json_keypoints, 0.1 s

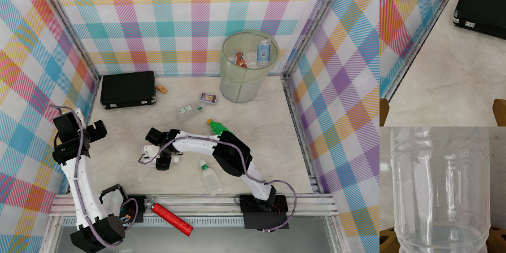R 197 150 29, -1 34 -94, 100 2 0, 60. L 235 415 253, 65 30 -70, 42 -91 0, 91. Camera -159 -1 970, 50 1 -87, 0 -100 -2
{"right": {"points": [197.4, 110.0, 141.9, 156.3, 149.5, 29.0, 236.8, 151.2, 28.9]}, "left": {"points": [157.6, 379.8, 337.2, 258.3, 364.6, 252.7, 211.8, 465.9, 252.6]}}

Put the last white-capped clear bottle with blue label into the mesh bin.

{"right": {"points": [202.2, 80.0, 210.3, 183.2, 138.1, 103.0, 241.4, 135.6, 107.2]}, "left": {"points": [157.4, 379.6, 337.3, 258.3, 364.0, 252.8, 211.5, 466.0, 252.7]}}
